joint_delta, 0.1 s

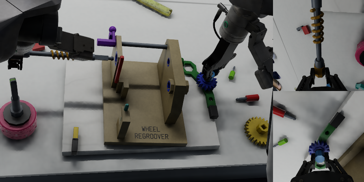R joints 92 23 -116 -59 -69 -68 5, 516 -181 66, 0 -1 -100, -52 86 -1, 21. L joints -94 53 109 -103 -6 53 -45, 521 272 128, 50 15 -85, -87 5 -50, 24. Camera 2 203 750, 55 -23 -81, -12 -97 19

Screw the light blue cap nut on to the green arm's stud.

R521487448510771544707479 L500500500500500500500476
